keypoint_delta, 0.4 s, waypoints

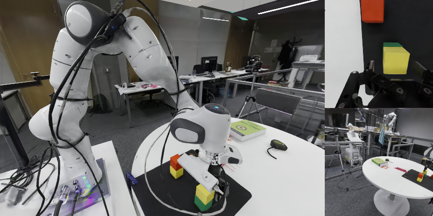R 160 487 353, 1 100 0, -54 1 84, 86. Camera 575, -1 37 93, 100 3 0

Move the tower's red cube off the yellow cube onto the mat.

R455435567498501496494498505
